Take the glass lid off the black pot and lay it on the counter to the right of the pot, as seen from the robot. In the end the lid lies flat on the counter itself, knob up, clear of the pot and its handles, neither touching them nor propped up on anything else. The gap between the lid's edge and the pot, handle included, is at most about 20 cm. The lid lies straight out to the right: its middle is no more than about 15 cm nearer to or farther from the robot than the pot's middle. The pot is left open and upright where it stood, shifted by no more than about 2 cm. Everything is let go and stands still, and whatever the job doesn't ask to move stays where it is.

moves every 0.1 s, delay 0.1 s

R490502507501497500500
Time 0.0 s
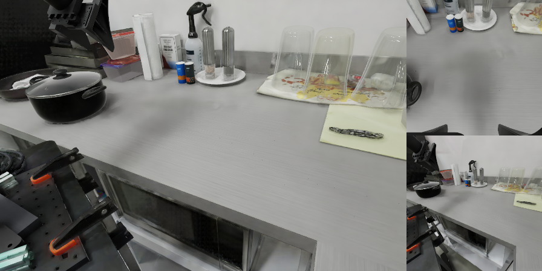C534 R444523377534568565588502452073

R481504515502495500500
R462509528502490500500
R449516535502486500500
R441525538501485500500
R441536538497486501500
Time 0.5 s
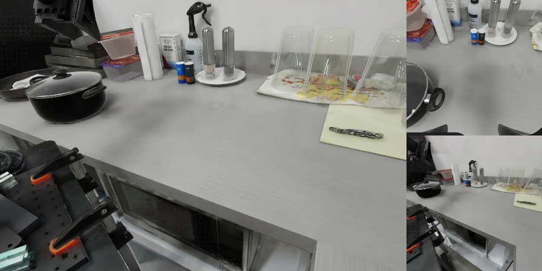C534 R431518390525558577594503467073

R441545537494486501500
R443547538494486500500
R443545538496486499500
R443545538496486498500
R444544539496486498500
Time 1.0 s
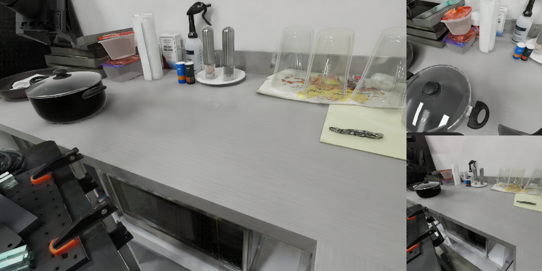C534 R403524409505553585600504492073

R444541541497485497500
R451532541499486497500
R455526538501486497500
R468524529500488497500
R477526521499490497500
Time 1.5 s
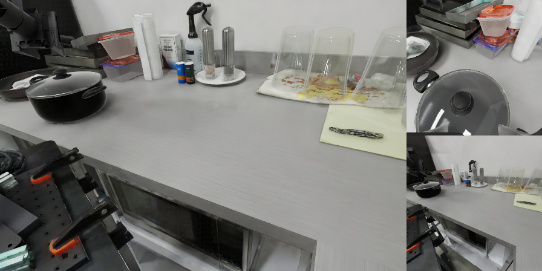C534 R382534426490550586599502510073

R487523511498493497500
R492519504497495498500
R494515501497496498500
R495514501497497498500
R495514501497497498500
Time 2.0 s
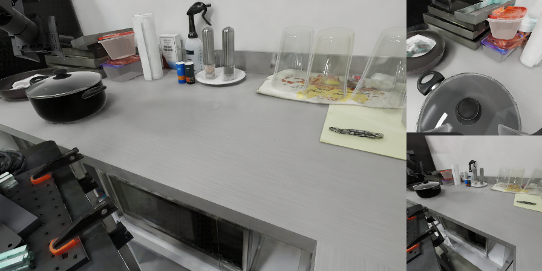C534 R379537429486550586599501515073

R495514501497498498500
R496513500497498499500
R497510500
R499505500
hold
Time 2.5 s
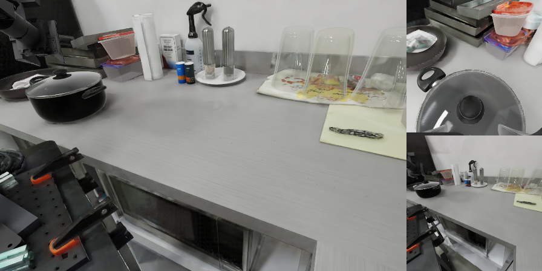C534 R377540430485552584598500518073

hold
hold
R498507506
R495513512
R493519519
R492522522
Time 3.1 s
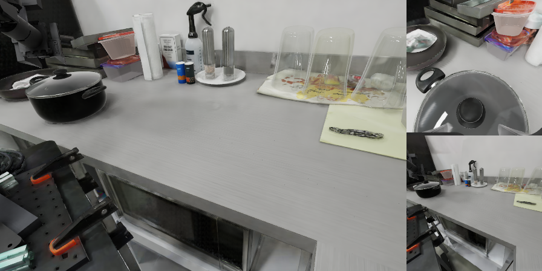C534 R376543432484552584598500518073

R494518522
R496514520501500500500
R497509517
R498505514
R499502509
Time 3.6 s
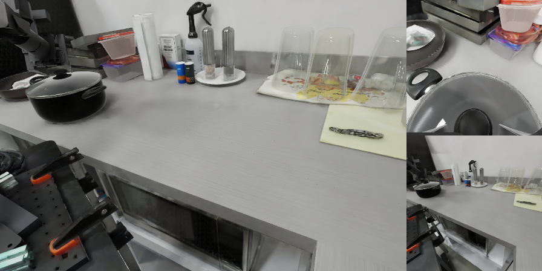C534 R374551440484553584598500519073

R500500505
R500499503
R500498502
R501499502
hold
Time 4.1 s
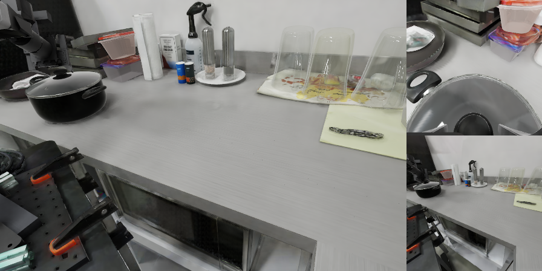C534 R373551441484552584598500519073

R501500501500500500460
R501500500500500500460
R501500500500500500460
R501501500499500500460
R501500500499500500460
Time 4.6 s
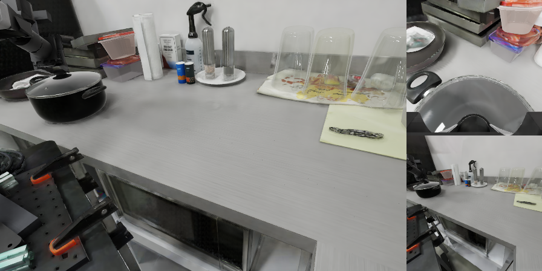C534 R373551442484552584598500519042

R501500500500500500460
R501495502502500501490
R500490503504500501490
R499481504504500501490
R498473505505500501490
R499463505504500501490
R499454506504500501490
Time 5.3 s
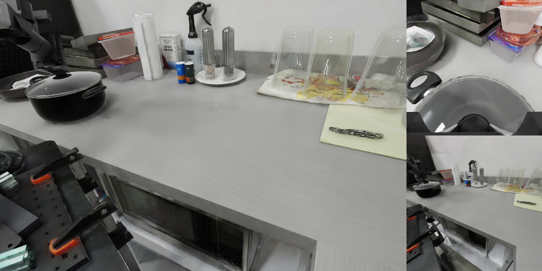C534 R373551442484553583598500519042

R499451506504500501490
R499448508504500501490
R498452510507500502490
R498456512510500502490
R498463509510500502490
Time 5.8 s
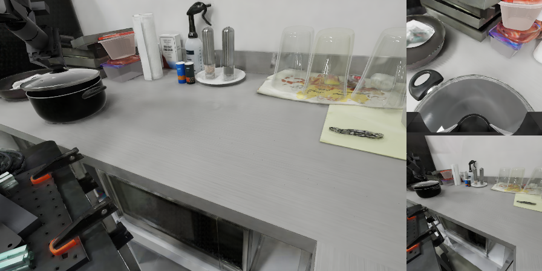C534 R373546441485559579598500519042

R498466508509500502490
R499466508509500502490
R499466508509501502490
R499467507508500502490
R499471505507500501490
R500477502505500501490
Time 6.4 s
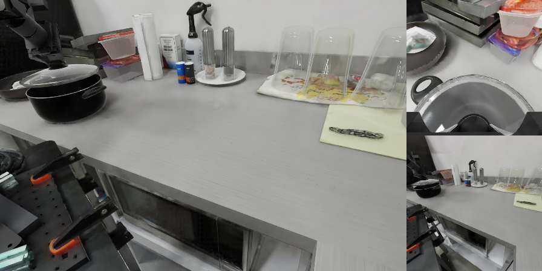C534 R373543443484556581598500519042

R500483500504500501490
R500485499
R500486498
R500488498
R500492498
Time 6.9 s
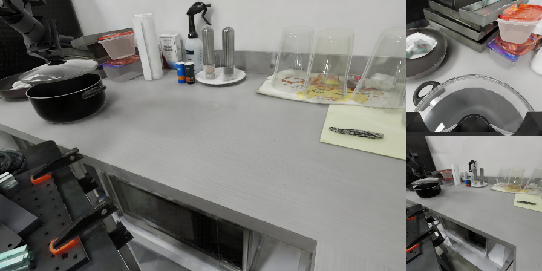C534 R373539443484553583598500519042

hold
R500505499
R501508499
R501508499
R500508499
R500508499
R500508499
R500508499
R500507499
R509507494498502500490
R518507489498504500490
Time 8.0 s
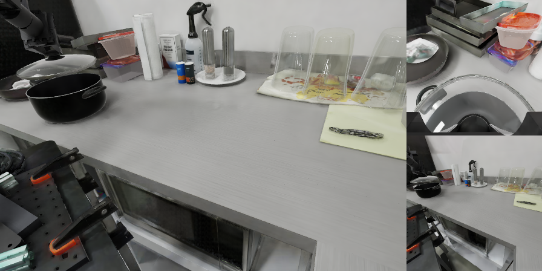C534 R373536443483551584598500519042

R535507478498507500490
R552500470499510500490
R563491466501513500490
R567486466503514500490
R565488465503515500490
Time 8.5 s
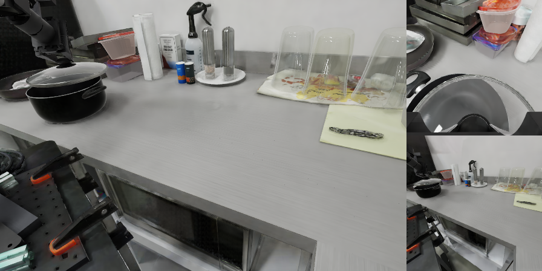C534 R388540433491554584599501510042

R562494464501515500490
R561501463499515500490
R561504463499515500490
R562504463499516500490
R562503463499517500490
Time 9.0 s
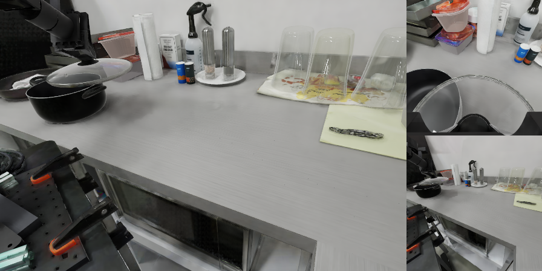C534 R415536419508552585599501490042

R561502463499518499490
R560503462499518499490
R560507462499518500490
R560511462498518500490
R553527466498517500490
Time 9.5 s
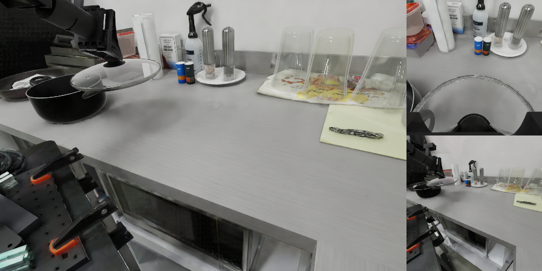C534 R441535405529551581594501466042

R545540470498515500490
R526555478497509501490
R514566484495506502490
R504570490493503503490
R501574491491502504490
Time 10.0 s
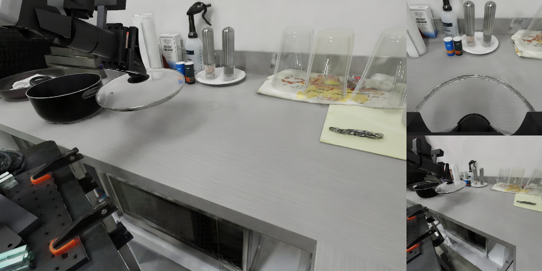C534 R455546398542545579588501453042

R500570490491502504490
R500563491492502504490
R500554491493502503490
R500548491494502503490
R500543490494502503490
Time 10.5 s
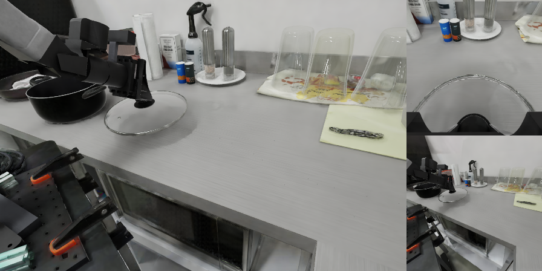C534 R455563398541547578588501453042

R500540489493502503490
R499535489493502503490
R499531489494502503490
R500527490494502503490
R500526490494502503490
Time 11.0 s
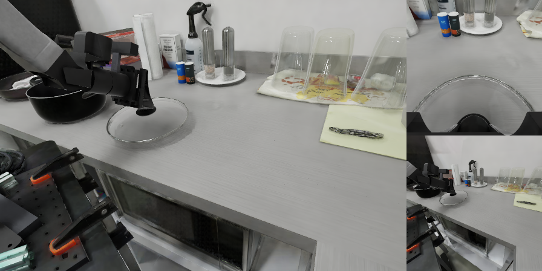C534 R455568398541547578588501453042

R500525490494502503533
R500524490494502503533
R500524490494502503531
R498529487492502504511
R498528487492502504500
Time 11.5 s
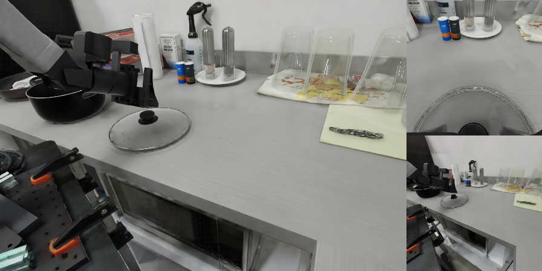C534 R456567399542545579588501453076

R497526488492502504500
R498519490494501503500
R496504490497501501500
R495493488
R491477482
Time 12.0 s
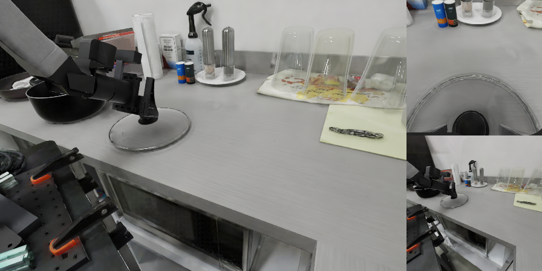C534 R455574395541553574587501452075

R490457481503500498500
R490444483506500497500
R491444483506500497500
R492458485504500497500
R493469488504500498500
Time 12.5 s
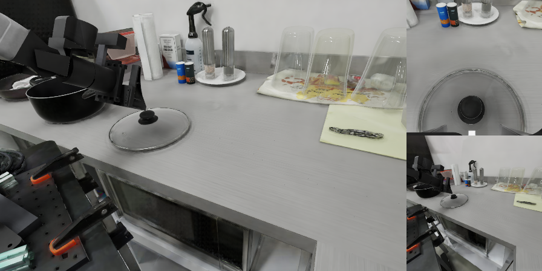C534 R450561386541554573587500451075

R495482493503500499500
R497489496
R498493498
R498494499
R499493499
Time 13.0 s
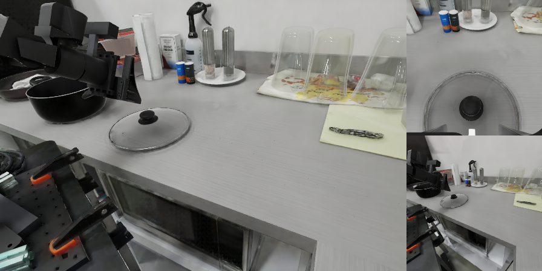C534 R449557384541553574587500451075

R499493499
R499494499
R499496499
hold
hold
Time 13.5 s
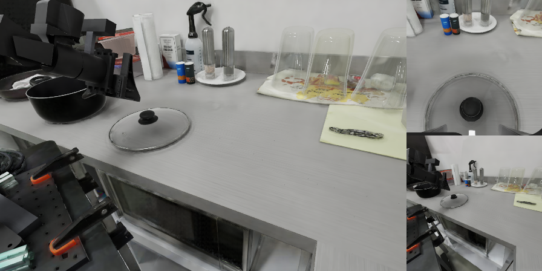C534 R449555384542552575587500451075

hold
hold
hold
hold
hold
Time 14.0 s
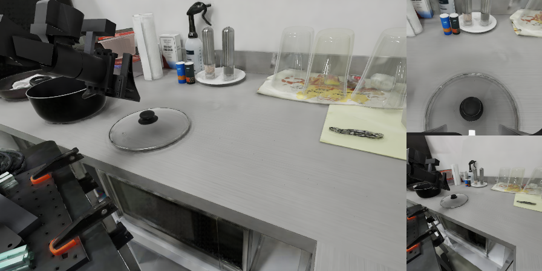C534 R449555384542552575587501451075

hold
hold
hold
hold
hold
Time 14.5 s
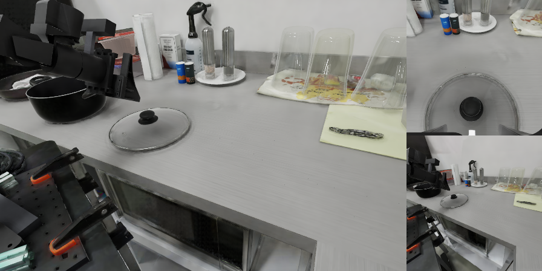C534 R449555384542552575587501451075

hold
hold
hold
hold
hold
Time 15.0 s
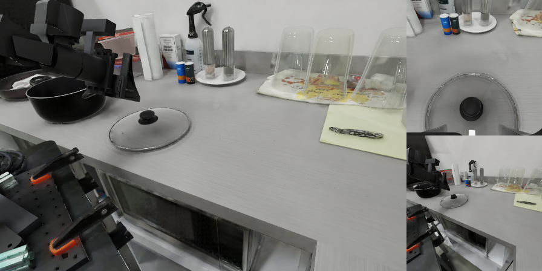C534 R449555384542552575587501451075

done
